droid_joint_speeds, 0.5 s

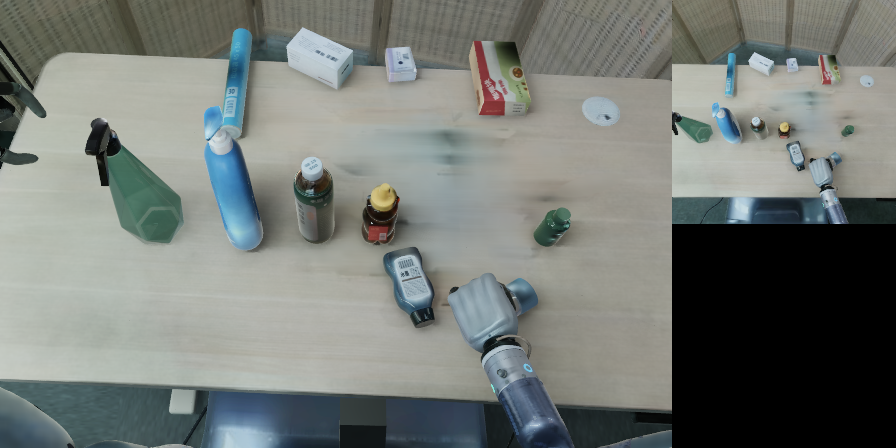R joints 19 -108 -4 -92 -63 76 -92, 282 -191 32, 0 -1 -100, 84 55 0, 51, tips -43 86 118, -60 130 133, -60 81 85, -71 68 75, -75 71 47. L joints -31 -64 14 -43 87 69 -73, 430 472 258, 17 -68 -71, 99 10 14, 59, tips -10 83 127, 3 135 140, 8 93 80, 28 73 79, 50 83 86. Camera 13 23 848, 46 3 -89, 7 -100 0

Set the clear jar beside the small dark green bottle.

[-0.01, -0.01, 0.01, 0.00, 0.00, 0.01, -0.01, 0.18, -0.007, -0.018, 0.014, 0.001, 0.023, -0.001, 0.000, 0.000, 0.000, 0.000, 0.000, 0.000, 0.000, 0.000, 0.000, 0.00, 0.00, 0.00, 0.00, 0.00, 0.00, 0.00, 0.35, 0.000, 0.000, 0.000, 0.000, 0.000, 0.000, 0.000, 0.000, 0.000, 0.000, 0.000, 0.000, 0.000, 0.000, 0.000]
